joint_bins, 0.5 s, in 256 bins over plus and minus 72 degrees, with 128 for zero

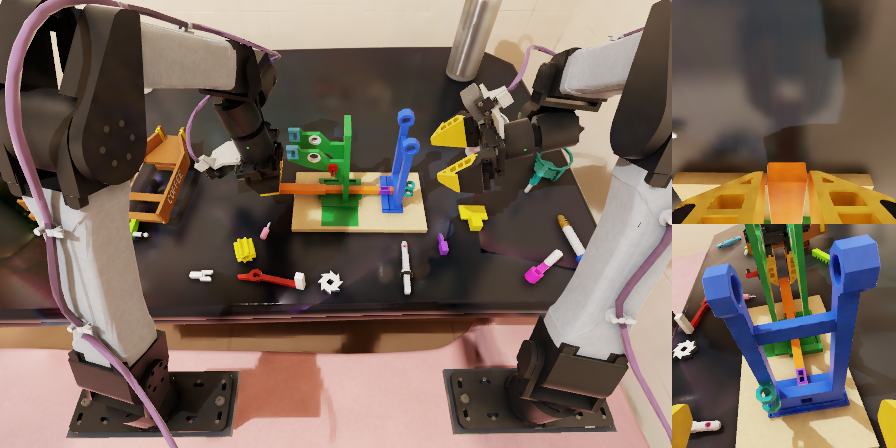R joints -12 119 80 -77 -68 -107, 345 -167 126, 4 94 -34, 98 -10 -15, 93. L joints -15 117 83 -55 11 -104, 361 120 38, -2 -19 -98, 100 -2 -2, 18. Camera -81 11 547, 57 -1 -82, -1 -100 0

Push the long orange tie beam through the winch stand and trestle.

128 128 128 128 128 128 254 128 128 128 129 128 128 0
